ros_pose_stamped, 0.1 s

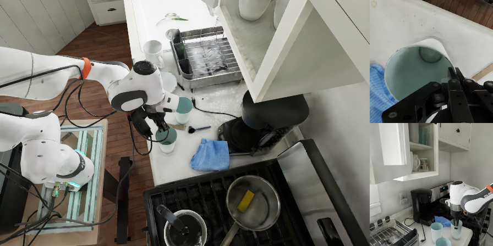R 399 102 118, 7 -13 -99, -50 85 -14, 3. Camera 457 -324 1017, 4 45 -89, 100 -7 1
pose: {position: {x: 0.3988, y: 0.1015, z: 0.1184}, orientation: {x: -0.260, y: 0.963, z: -0.071, w: 0.015}}
gripper: {position: 0.0028}

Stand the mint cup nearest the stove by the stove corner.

pose: {position: {x: 0.3924, y: 0.0687, z: 0.1501}, orientation: {x: -0.261, y: 0.963, z: -0.071, w: 0.018}}
gripper: {position: 0.0000}
